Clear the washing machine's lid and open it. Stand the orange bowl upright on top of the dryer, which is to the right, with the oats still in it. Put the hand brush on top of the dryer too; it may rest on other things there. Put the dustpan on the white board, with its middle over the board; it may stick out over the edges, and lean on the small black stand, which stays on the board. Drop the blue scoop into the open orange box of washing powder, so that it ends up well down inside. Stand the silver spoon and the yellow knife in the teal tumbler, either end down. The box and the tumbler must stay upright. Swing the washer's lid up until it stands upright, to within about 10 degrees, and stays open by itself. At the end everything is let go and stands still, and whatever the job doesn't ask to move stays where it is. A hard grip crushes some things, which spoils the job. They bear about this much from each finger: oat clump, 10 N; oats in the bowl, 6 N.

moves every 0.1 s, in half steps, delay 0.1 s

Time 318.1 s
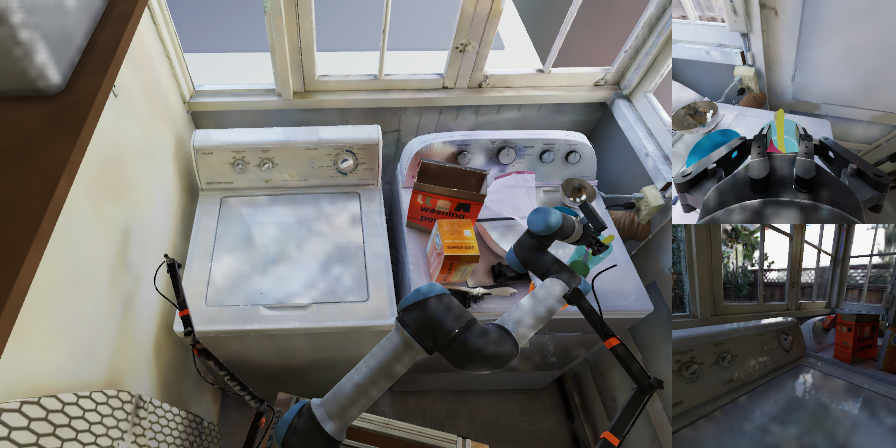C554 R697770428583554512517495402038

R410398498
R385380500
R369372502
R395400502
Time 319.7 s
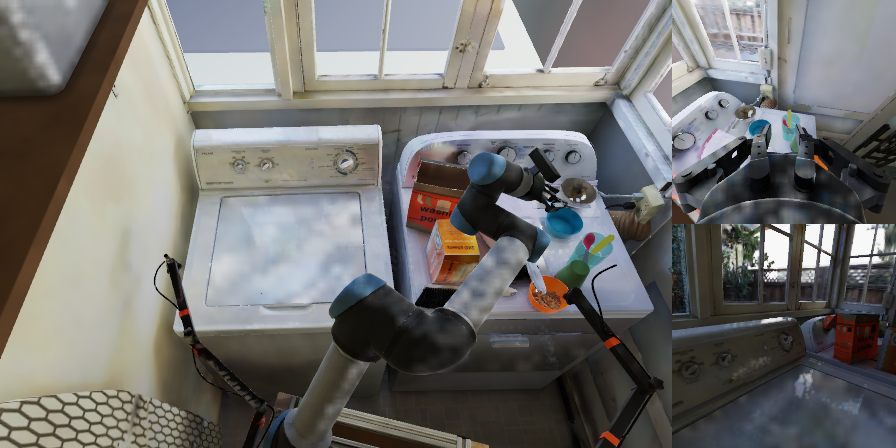C554 R643719430584554512517495402038

R480484499
R491494499
hold
hold
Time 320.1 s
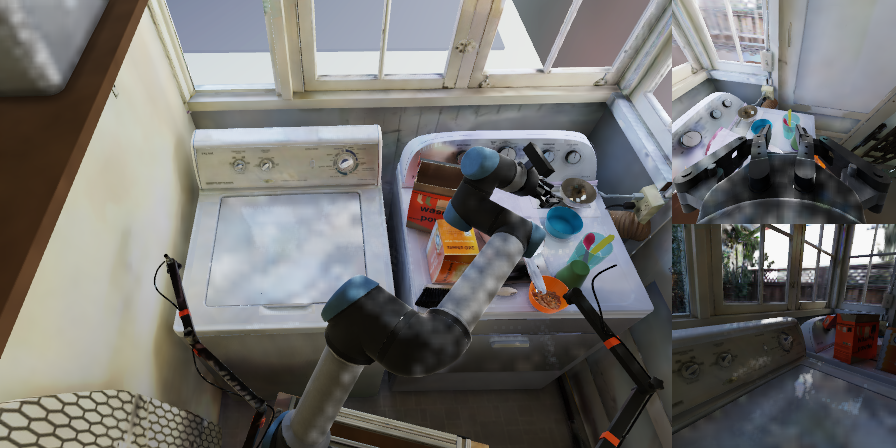C554 R640717430583554512517495402038

hold
hold
hold
R503500501500500500540
R503500501500500500540
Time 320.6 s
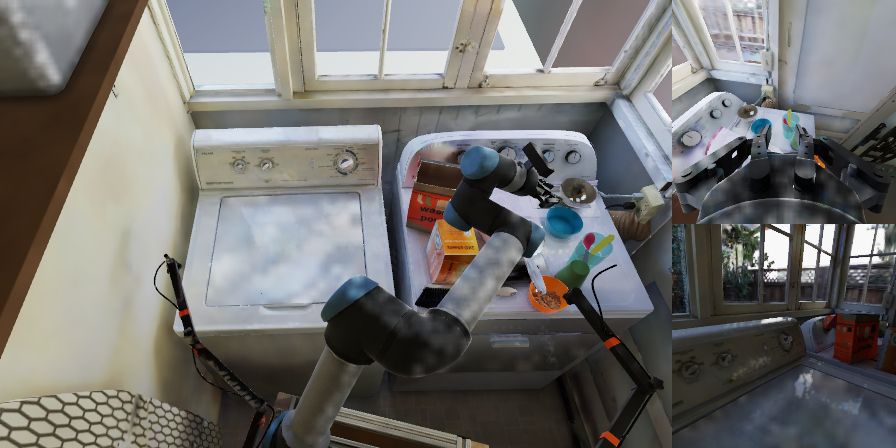C554 R640717430583554512517495402038

R503500501500500500540
R503500501500500500540
R503500501500500500533
R503502501500500500519
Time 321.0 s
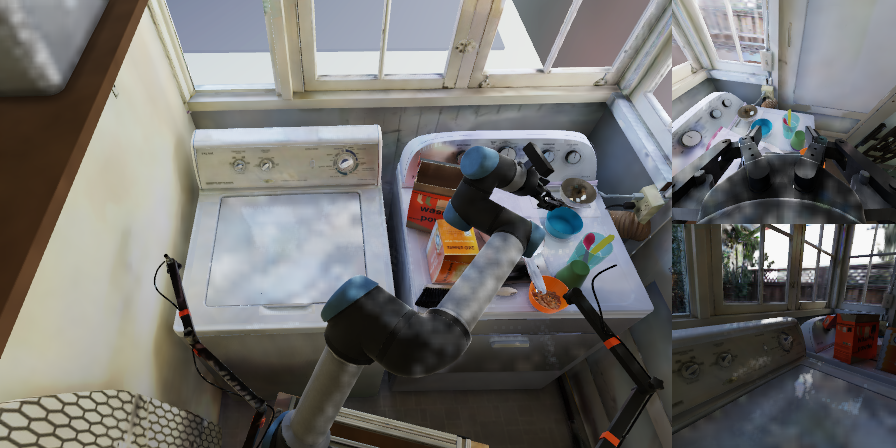C554 R640717430583554512517495402072

R501502502500500500507
R500504500500500500506
hold
hold
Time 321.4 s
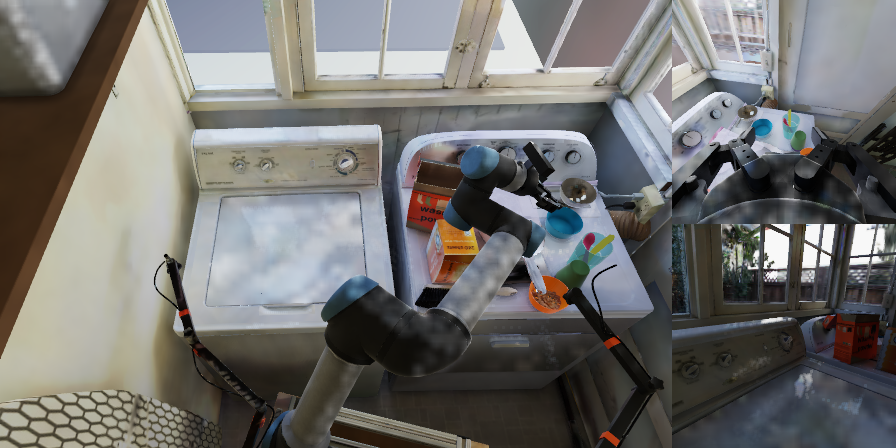C554 R640717430584554512517495402085

hold
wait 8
R490504506501500502500
R459520526505496507500
R409548553512492513500
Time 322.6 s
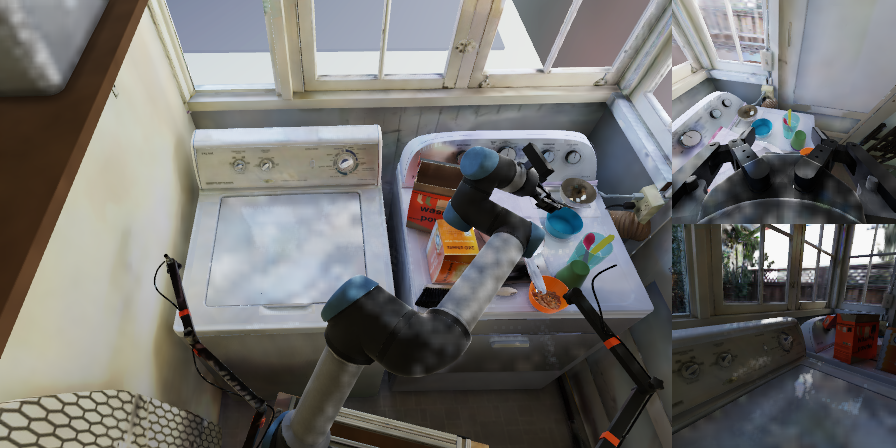C554 R640717430583554512517495402085

R348580582520488522500
R277612605526484532500
R306594586522486528500
R256614590525484535500
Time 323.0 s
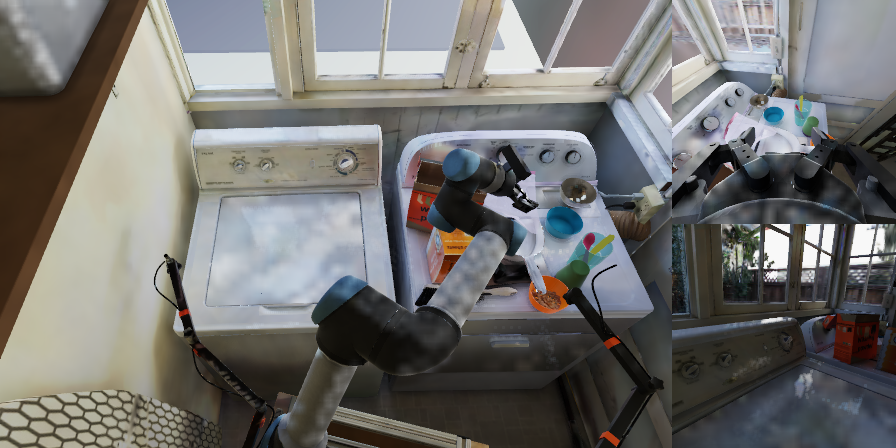C554 R625727439578560519521503402085

R312584562518488527500
R250610564522488537500
R304584544517490530500
R232614541519490542500
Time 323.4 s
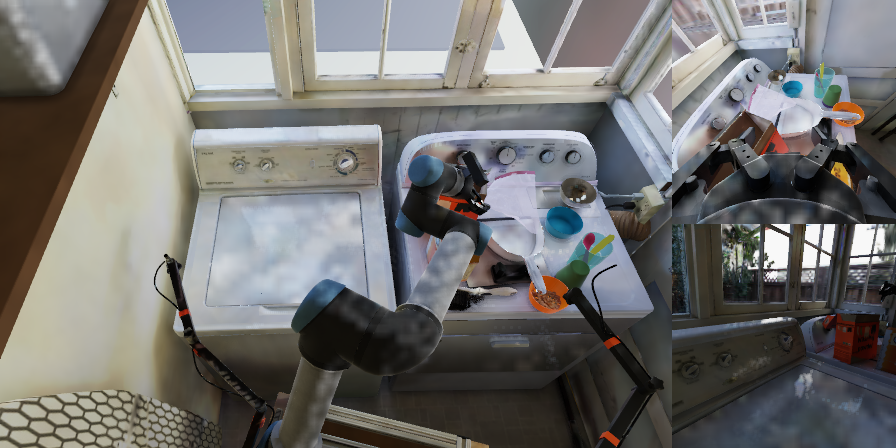C554 R599740448568567528526514404085

R291588528516492533500
R216618515516492543500
R278590507512494534500
R208618484510494546500
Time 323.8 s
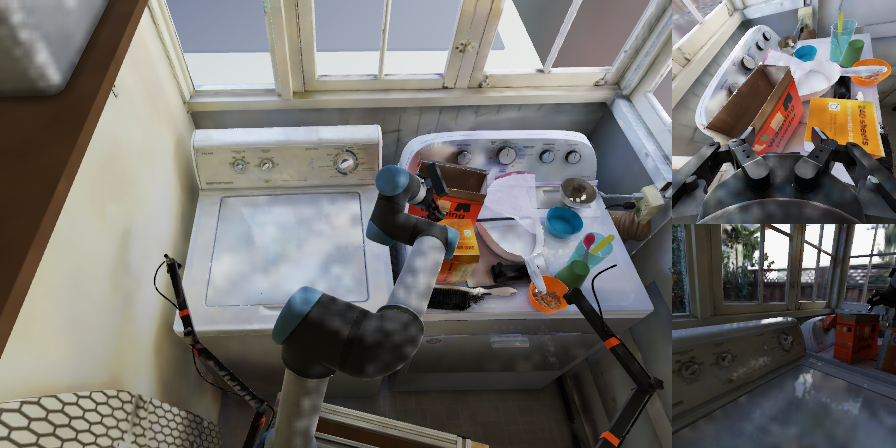C554 R571753452556575535526525407085

R272590482508496536500
R208616454506496547500
R275588458504498537500
R220610425502498547500
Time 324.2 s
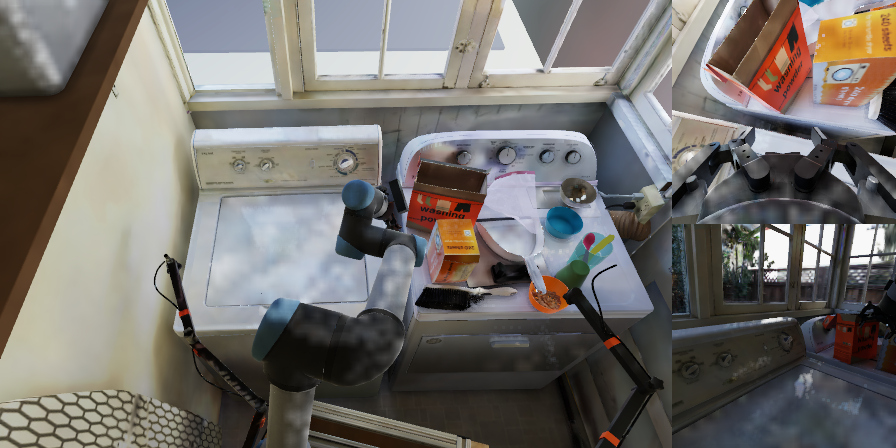C554 R540767450542582539523532408085

R286582437499500535500
R241602401496502543500
R302574419496502532500
R266590384493502540500
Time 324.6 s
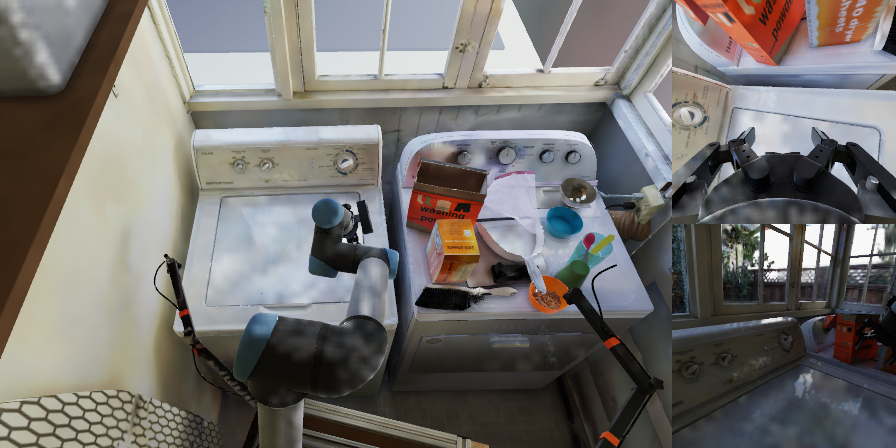C554 R507781440525589539516535408085

R324566408493502531500
R298578378488504535500
R292582357487506536500
R334564380488504529500
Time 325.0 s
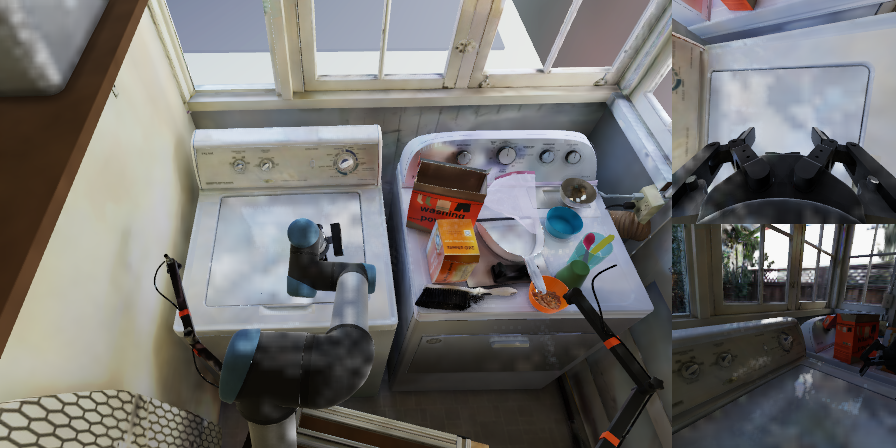C554 R483791427513593535510534406085

R339562372488506529500
R363552383488506524500
R391540402491504519500
R424526430493502514500
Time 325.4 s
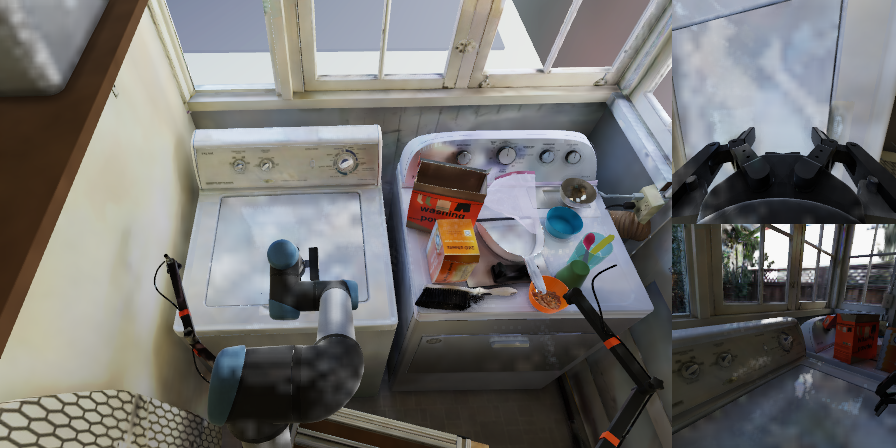C554 R465799412503596529504529404085

R454512456497502508500
R474504478
R487498490
R492496497
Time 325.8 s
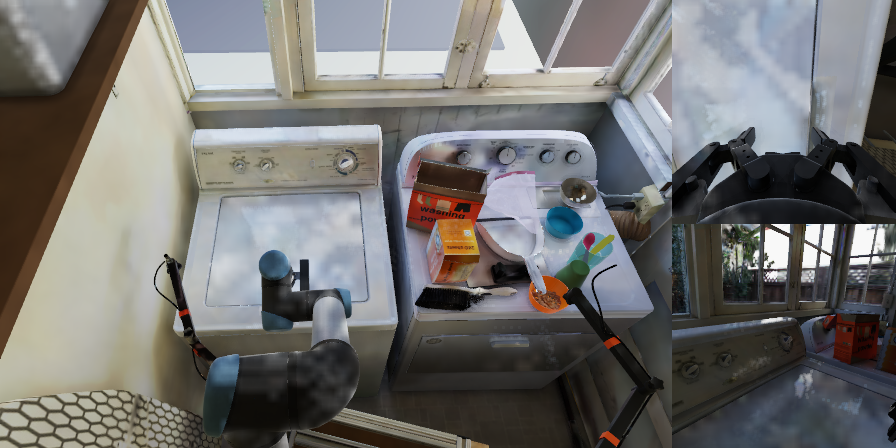C554 R459801407500596527502527404085

R495494498
R496494500
R498496501
hold
